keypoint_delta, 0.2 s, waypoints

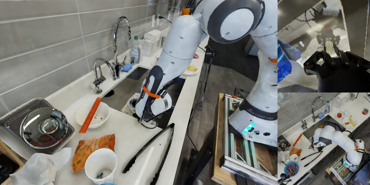R 51 665 593, -10 99 14, -80 0 -59, 44. Camera 677, 3 60 80, 100 -6 0

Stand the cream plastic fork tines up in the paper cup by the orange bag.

R500500500475500481524500518
